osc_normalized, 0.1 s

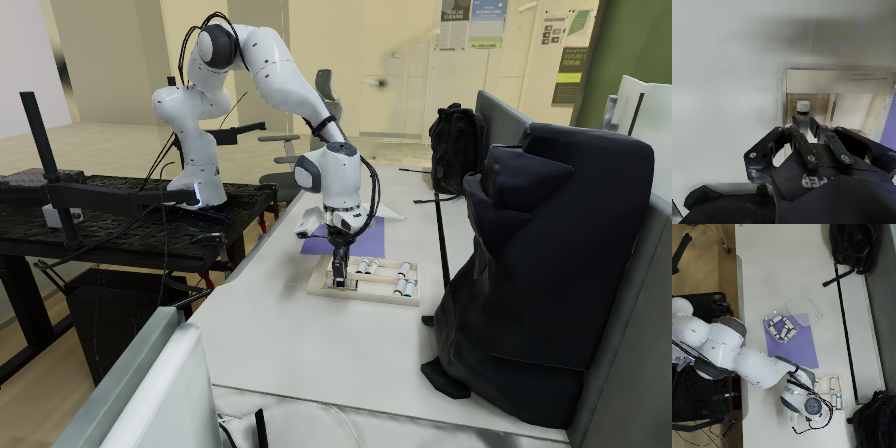R 545 -358 36, 0 2 -100, -1 100 2, 22. Camera 682 -1194 570, -16 90 -41, 98 18 0

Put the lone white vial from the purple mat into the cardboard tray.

[-0.009, 0.001, -0.012, -0.002, -0.001, 0.009, 1.00]
